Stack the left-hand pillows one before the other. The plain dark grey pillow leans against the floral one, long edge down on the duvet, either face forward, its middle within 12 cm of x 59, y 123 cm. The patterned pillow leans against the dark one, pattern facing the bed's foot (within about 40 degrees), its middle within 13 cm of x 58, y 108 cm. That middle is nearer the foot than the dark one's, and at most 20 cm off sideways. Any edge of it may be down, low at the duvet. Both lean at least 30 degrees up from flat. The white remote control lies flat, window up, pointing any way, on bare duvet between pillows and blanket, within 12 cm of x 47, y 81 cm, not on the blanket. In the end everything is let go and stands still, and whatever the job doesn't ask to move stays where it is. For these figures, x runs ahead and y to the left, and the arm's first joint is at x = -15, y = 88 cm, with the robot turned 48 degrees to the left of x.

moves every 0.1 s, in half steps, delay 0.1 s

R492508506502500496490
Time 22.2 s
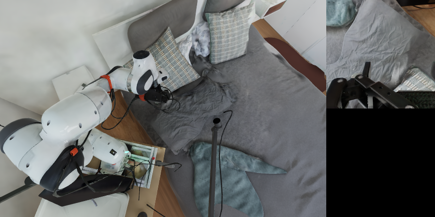C570 R493718338520596482406524523088e420609257

R483516514502502493490
R461540531506504485493
R447556542508504478500
R429576556510506471500
R424582562511508469500
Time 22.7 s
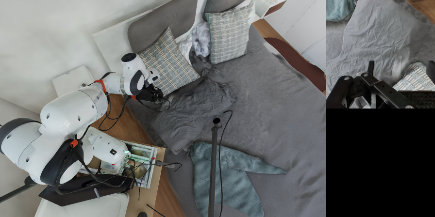C570 R484727345531594486410534527078e419609261

R421582568512508467500
R424582568512508467500
R427580565512506467500
R426580568512506467500
R426580571512508467500
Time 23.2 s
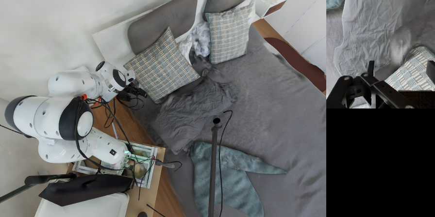C570 R463748361555583493424554537078e422609284

R425580572512508467500
R423580571512508467500
R423580571512508467500
R428578570511508469500
R432576572511508469500
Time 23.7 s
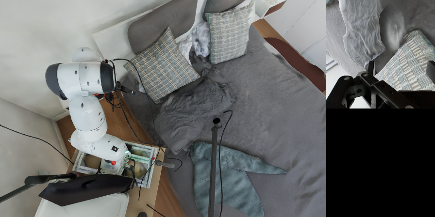C570 R443769377576565496445568549078e428626323

R449576574510506471500
R460576575510504474500
R480574575510506480500
R490572574506506482500
R501570576505504483500
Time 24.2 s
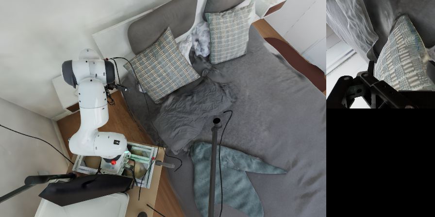C570 R432789394588547496464574557078e417657347

R505572577505502483500
R508572578506502485500
R508572578506504485500
R506558566504504489500
R502548554503502490500
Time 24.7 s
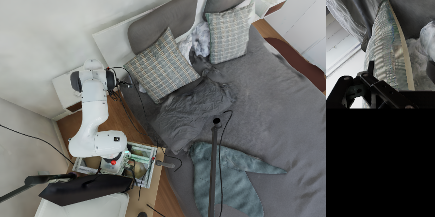C570 R434808412594535495475575562078e408686353

R500526536502502493500
R500514523
R500504510
R501498504
hold
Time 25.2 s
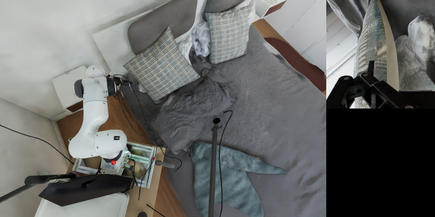C570 R435814419595531495479575563078e405701352

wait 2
R507496502502500496500
R518494504503500495500
R535490508505498491500
R546490512507498489500
R550488512509498488500
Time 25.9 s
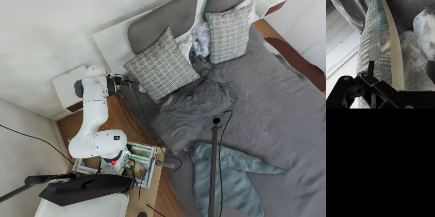C570 R440812420596527496483574565078e405701352

R547490511509498488500
R541490511507496489500
R537492509507498489500
R525494506505498493500
R517496505
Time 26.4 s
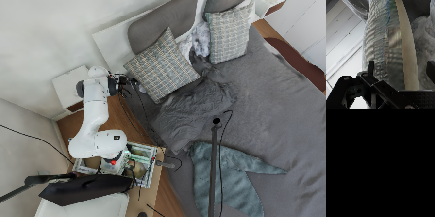C570 R451809422598517498489571569078e407702352

R505498503
hold
hold
hold
hold
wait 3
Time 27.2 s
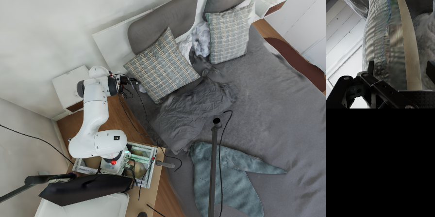C570 R452809423599517499489571570078e407702352

R499502498502500499460
R496504498502500499460
R496502498500500500460
R497500500500500500460
R500498500500500500460
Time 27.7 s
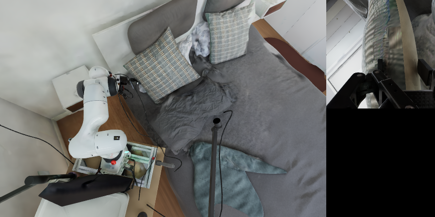C570 R452809422599517499489570570050e407703352

R502500499500500500460
R500500500500500500465
R500498500502502499472
R500498500502502499473
R499500498502502499474
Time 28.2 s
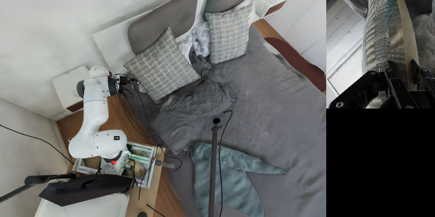C570 R452809422599517499489571570027e407702352

R499500498500500500474
hold
R497490500500500503490
R498480501501500504490
R501452504503502510490
R508432507504502515490
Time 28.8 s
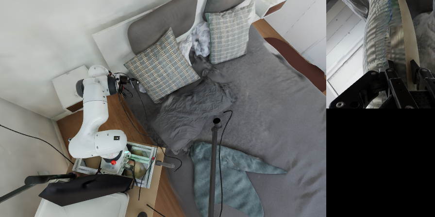C570 R452807423598519499488570571026e408697352

R520408510503500520490
R531394506506500521490
R548388503510502523490
R559386504513502523490
R577384503517500525490
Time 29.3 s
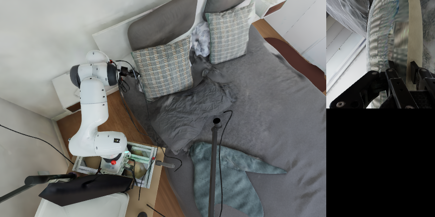C570 R458784425593538498477560577025e418666350

R587384503518500526490
R591388502519500528490
R592392504518500529490
R587394503516500530490
R581390505515498529490
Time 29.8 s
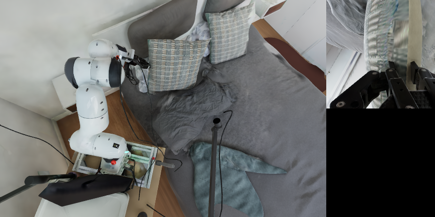C570 R479754426581559504468538587025e433635334

R570380508512496529490
R560376509509496528490
R552372502502496532490
R550370499496494531490
R546364500494494531490
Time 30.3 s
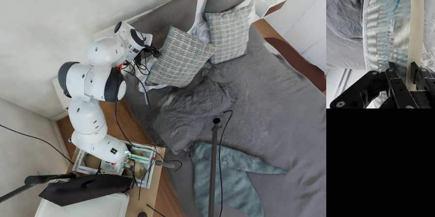C570 R497723427562578510460520589025e440621315

R544362501494492531490
R544368498490492529490
R550370496490492526490
R562392484481496515490
R572412479477496506490
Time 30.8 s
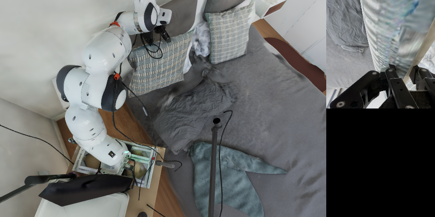C570 R508690426540592506453515587025e442618309

R586446463465496492490
R592460455462496484490
R597480439457498475490
R596490434458498472490
R594510426462498474490
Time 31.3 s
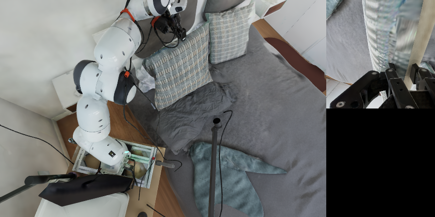C570 R529681414548585478455545577025e448625318

R590522421464498477490
R589542412470496481490
R589554409471494480490
R585566405475494481490
R584562403475494481490
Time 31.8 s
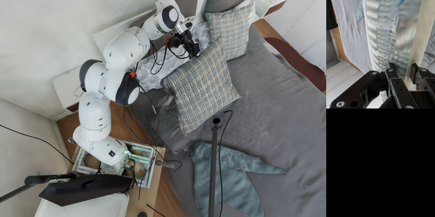C570 R551693392561566457465571561025e452627319

R582560404476494483490
R582562407476496483490
R579566407478496485490
R577568406479496486490
R571568403481494489490
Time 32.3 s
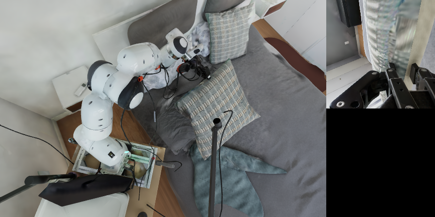C570 R570713368569549447474585546025e457629318

R567568401481494489490
R563572402484496490490
R561572403485496491490
R563572402487496493490
R562570400487496493490
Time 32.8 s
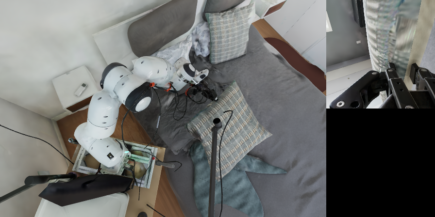C570 R585735342573538443480591535025e466636319

R560574399485496491490
R561576403485496491490
R561574406485496491490
R564572406487496493490
R554574419487496493490
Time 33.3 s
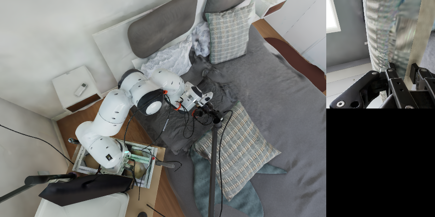C570 R599757315576528441486595527025e477650321

R547576430485496494490
R534580453485496494490
R527582466487496493490
R518582481487496493490
R514582489485496491490
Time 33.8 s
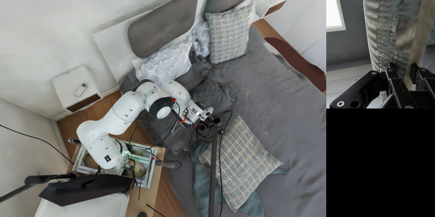C570 R606781301578520440490598519025e487672322

R509584493487498493490
R509586493487498493490
R510570490488500494490
R511554491489498496490
R509526495490498497490
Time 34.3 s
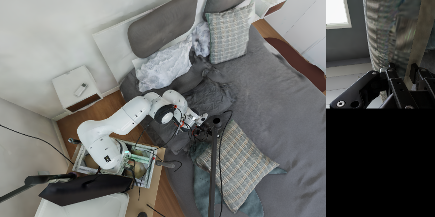C570 R606804299579511440495599512025e489696322

R509514498494500499490
R509506495
R508502494
R507500492
R504500492
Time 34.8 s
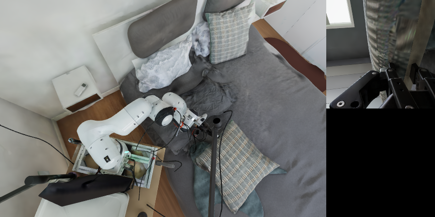C570 R607807299579509440496599510025e489703321

R504500492
R504500492
R504500492
R503500495
R503500495
R503500495
R502500496498498501538
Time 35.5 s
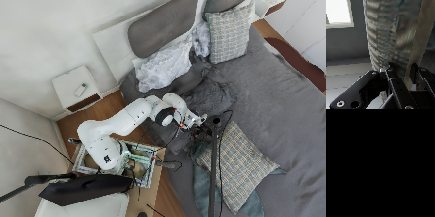C570 R607807299579509440496599510025e489703321

R500500497498498501538
R499500498498500501537
R497502502500500500528
R498502504500500500519
R498500504500500500509
